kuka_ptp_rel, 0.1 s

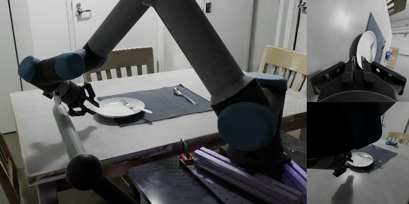R joints -142 -52 97 -117 -135 25, 482 318 61, 26 -70 -67, 23 -62 75, 20. Camera -596 600 504, 84 -41 -36, -44 -90 0

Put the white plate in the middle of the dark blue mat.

PTP_REL {A1 -0.32, A2 0.32, A3 0.23, A4 -0.86, A5 -0.10, A6 -0.41}
GRIP(20.4)
